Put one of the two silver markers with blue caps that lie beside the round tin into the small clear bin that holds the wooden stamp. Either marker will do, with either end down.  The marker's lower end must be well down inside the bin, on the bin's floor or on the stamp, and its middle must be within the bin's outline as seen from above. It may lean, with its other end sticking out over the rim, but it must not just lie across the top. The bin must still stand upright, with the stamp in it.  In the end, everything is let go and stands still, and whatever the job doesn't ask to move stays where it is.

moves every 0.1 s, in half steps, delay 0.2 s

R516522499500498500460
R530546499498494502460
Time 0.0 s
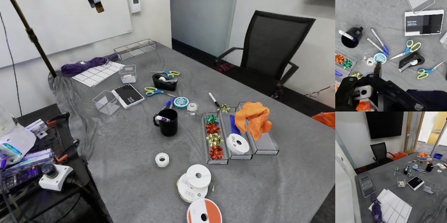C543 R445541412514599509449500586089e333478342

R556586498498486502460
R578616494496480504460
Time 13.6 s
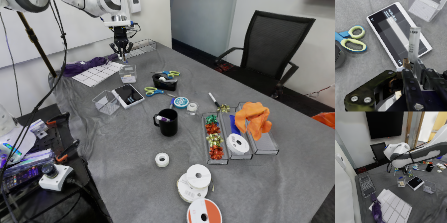C543 R435617479503582442400499494014e381524418

hold
R502504502
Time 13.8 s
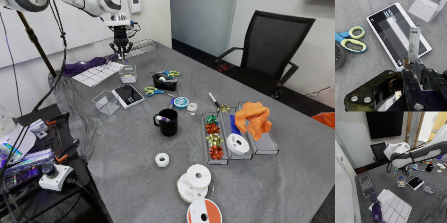C543 R435616479503582442400499494014e380524418

R502504502
R502504504
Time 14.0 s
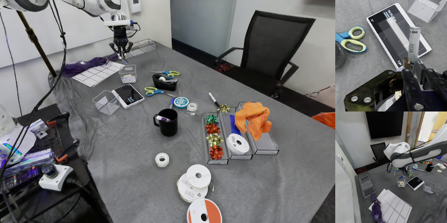C543 R435616479503582442400499494014e380524418

R502504504
R502502504
R502502502
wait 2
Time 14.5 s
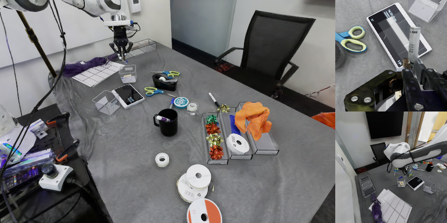C543 R435616479503582442400499494014e380524418

hold
R500516500
R500530500
R500552500
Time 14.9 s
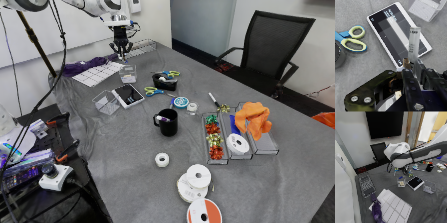C543 R435616479503582443400500494014e380524418

R500568500
R500574500
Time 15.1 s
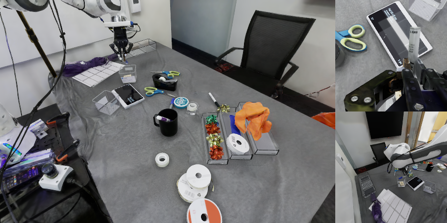C543 R435618479503582443400499494014e380524418

R502574500
R502560502
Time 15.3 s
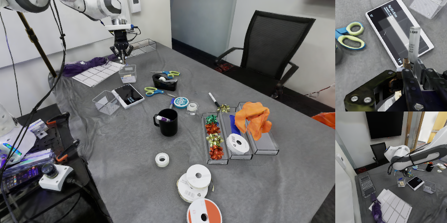C543 R434622479503582443400499493014e381525418

R504548502
R506534502
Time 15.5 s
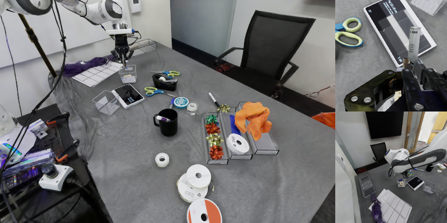C543 R434628479503582443400498492014e381527419

R506524504
R506516504500504496490
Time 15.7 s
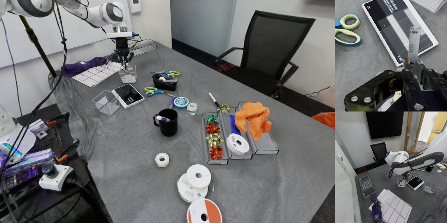C543 R434631478503582443400498492014e381528420

R506512504500504496490
R506510504500504496490
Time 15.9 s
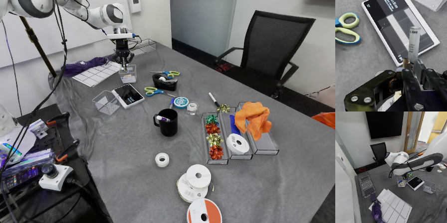C543 R434632478503582443400498492014e381529420

R504508502500506496490
R504508502500506496490
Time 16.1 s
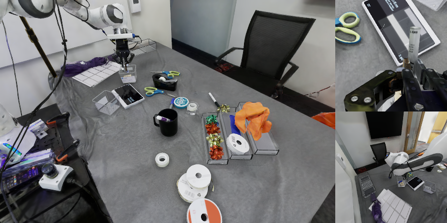C543 R434632479504582443400498491014e381529420

R504508502
R504506504
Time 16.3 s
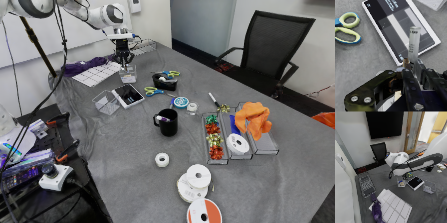C543 R434633479504582443400499492014e381529420

R504504504
R504500504
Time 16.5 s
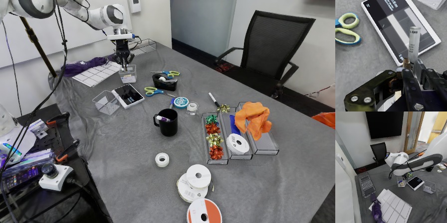C543 R434633478504582442400500493014e381530420

R504498504
hold
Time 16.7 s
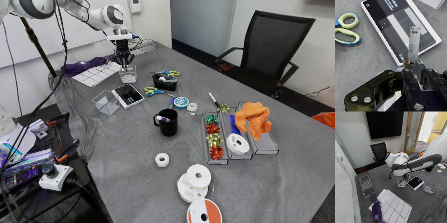C543 R434634479504582442400500494014e382530420

hold
hold
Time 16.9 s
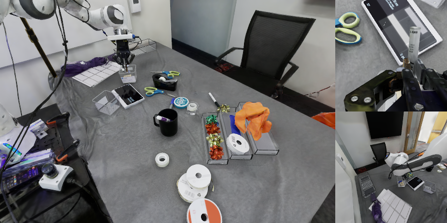C543 R435634479504582443400500494014e382530420

hold
R498500496
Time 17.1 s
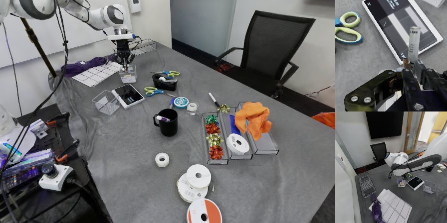C543 R435633479504582443400501494014e382530420

R498498496
R498498496
R498498498
R498498498
R496498498
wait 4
R498498500500498502533
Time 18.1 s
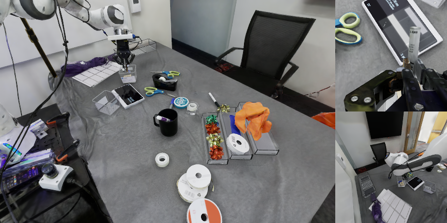C543 R435634479504582443400500494014e382531420

R498498500500498502533
R498498500500498502532
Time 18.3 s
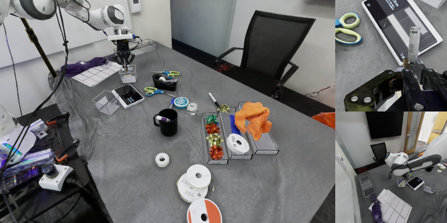C543 R435634479504582442400500494014e382531420

R498500502500498502522
R498500502500500502513
